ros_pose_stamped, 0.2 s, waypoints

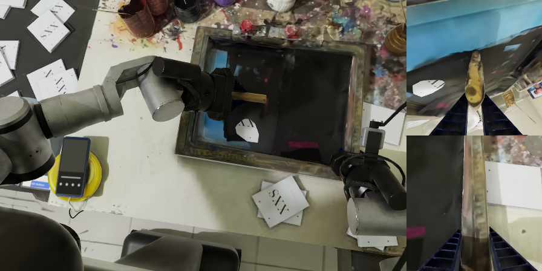R 356 -459 20, 61 1 -79, 1 -100 0, 39. L 447 -175 56, 28 -56 -78, 94 1 33, 21. Camera 175 -177 875, 19 10 -98, 16 -98 -7
right_pose: {position: {x: 0.3558, y: -0.4591, z: 0.0203}, orientation: {x: -0.946, y: -0.004, z: -0.324, w: 0.002}}
right_gripper: {position: 0.0391}
left_pose: {position: {x: 0.4468, y: -0.1755, z: 0.0561}, orientation: {x: 0.697, y: 0.635, z: -0.092, w: 0.319}}
left_gripper: {position: 0.0207}

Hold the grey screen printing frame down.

right_pose: {position: {x: 0.3560, y: -0.4583, z: 0.0203}, orientation: {x: -0.946, y: -0.005, z: -0.324, w: 0.001}}
right_gripper: {position: 0.0343}
left_pose: {position: {x: 0.4348, y: -0.1750, z: 0.0541}, orientation: {x: 0.698, y: 0.636, z: -0.092, w: 0.318}}
left_gripper: {position: 0.0000}
